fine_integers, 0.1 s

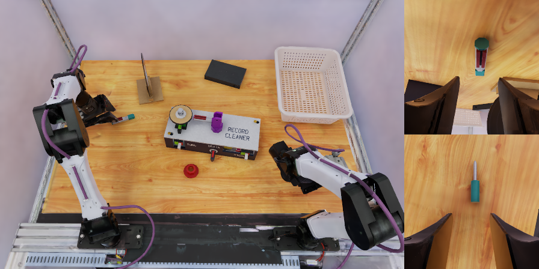R 187 -352 57, 21 -76 -62, -97 -22 -5, 46. L 437 365 55, 8 -21 -97, 92 38 -1, 49. Camera -171 17 974, 50 1 -87, 1 -100 0
18672,-35171,5734,18902,-15444,9694,4634,43712,36482,5496,16383,24531,-2025,4884

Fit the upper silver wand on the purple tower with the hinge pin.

17984,-35186,5235,19043,-14982,9236,4730,43711,36481,5497,16383,24531,-2025,4987
